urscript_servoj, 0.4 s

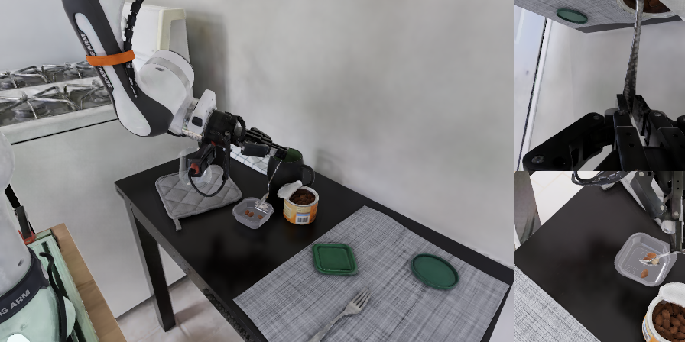R joints 26 12 -6 -143 -98 115 145, 532 -26 187, 59 -74 -31, 74 65 -15, 13. Camera 96 -431 508, 57 63 -53, 75 -66 1
servoj([0.4604, 0.2137, -0.1070, -2.5008, -1.7180, 2.0007, 2.5358])
rq_move(217)

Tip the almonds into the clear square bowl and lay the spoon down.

servoj([0.3887, 0.1507, -0.1321, -2.5198, -1.7560, 2.1663, 2.4402])
rq_move(254)
